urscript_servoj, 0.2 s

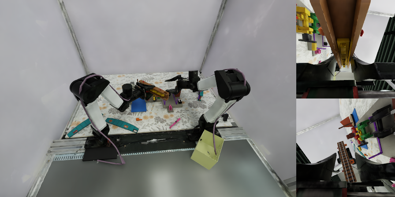R joints 5 83 34 20 -46 84, 321 -124 163, 54 78 -32, -39 -11 -92, 66. L joints -41 91 23 66 11 -96, 262 -12 180, 62 -79 -3, 9 4 100, 48. Camera -381 67 707, 73 -6 -69, -8 -100 0
servoj([0.0905, 1.4400, 0.5903, 0.3523, -0.8009, 1.4622]) # right
rq_move(63) # right
servoj([-0.7196, 1.5832, 0.3943, 1.1558, 0.1950, -1.6668]) # left
rq_move(114) # left

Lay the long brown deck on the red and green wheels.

servoj([0.1001, 1.5251, 0.6973, 0.3455, -1.0071, 1.3367]) # right
rq_move(61) # right
servoj([-0.7529, 1.6741, 0.4730, 1.2441, 0.1818, -1.6824]) # left
rq_move(241) # left
